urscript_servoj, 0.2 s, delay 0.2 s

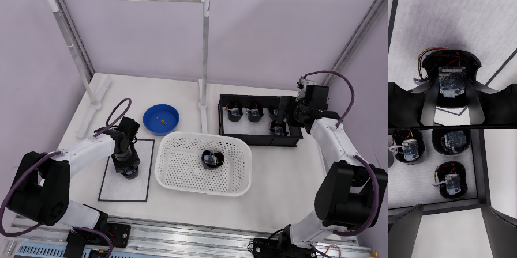R joints -4 94 73 -23 -1 0, 438 -333 168, 72 -5 -69, -6 -100 0, 78. L joints -14 83 45 -41 -14 -43, 238 261 41, 24 16 -96, 51 -86 -1, 35. Camera -128 1 874, 56 3 -83, 9 -100 3
servoj([-0.0698, 1.6412, 1.2689, -0.3978, -0.0115, 0.0006]) # right
rq_move(26) # right
servoj([-0.2474, 1.4497, 0.7884, -0.7102, -0.2387, -0.7495]) # left
rq_move(152) # left

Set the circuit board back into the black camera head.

rq_move(25) # right
servoj([-0.2474, 1.4553, 0.7884, -0.7102, -0.2386, -0.7495]) # left
rq_move(179) # left
